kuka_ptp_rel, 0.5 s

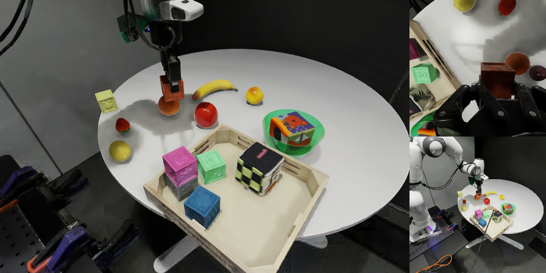R joints -5 21 5 -120 -5 139 35, 582 2 152, -2 -1 -100, 52 86 -2, 48. Camera 210 -436 461, 56 50 -66, 64 -77 -2

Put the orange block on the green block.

PTP_REL {A1 -3.96, A2 -2.33, A3 -1.35, A4 -3.64, A5 1.23, A6 1.46, A7 -6.77}
GRIP(8.3)
